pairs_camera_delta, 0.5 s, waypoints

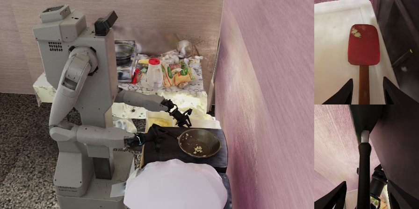R 48 184 1787, 90 -9 43, -23 74 63, 54. L 222 153 2029, 71 68 18, -30 53 -79, 40. Camera 1473, 0 -83 -56

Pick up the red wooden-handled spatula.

R: position x=+41 y=-5 z=+19 rotation rx=-0.1 ry=+0.0 rz=+0.0 grip=-1 | L: position x=+6 y=+25 z=+24 rotation rx=+0.4 ry=-0.9 rz=-0.2 grip=-1
